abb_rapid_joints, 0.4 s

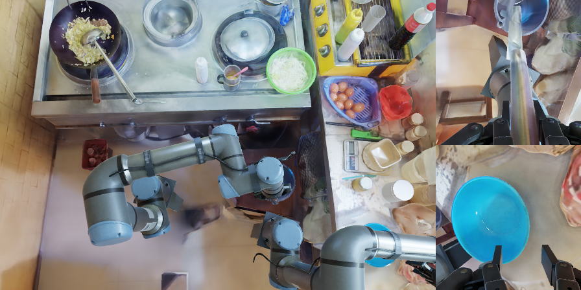R joints -168 -100 -92 -94 104 -53, 34 -789 990, 16 32 -93, -42 -83 -36, 44. L joints -147 -83 -99 -81 79 -87, 105 -193 1098, -9 -22 -97, 49 -86 15, 25. Camera -72 -35 2303, 24 8 -97, 31 -95 0
T_ROB_R: MoveAbsJ [-167.5,-100.1,-92.1,-94.5,103.5,-53.4], vmax, fine, tool0;
T_ROB_R: g_MoveTo 43.6;
T_ROB_L: MoveAbsJ [-147.0,-83.0,-98.5,-80.8,79.2,-87.1], vmax, fine, tool0;
T_ROB_L: g_MoveTo 24.9;

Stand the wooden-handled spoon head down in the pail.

T_ROB_R: g_MoveTo 43.8;
T_ROB_L: MoveAbsJ [-147.0,-89.4,-99.4,-74.5,79.4,-87.6], vmax, fine, tool0;
T_ROB_L: g_MoveTo 0.0;
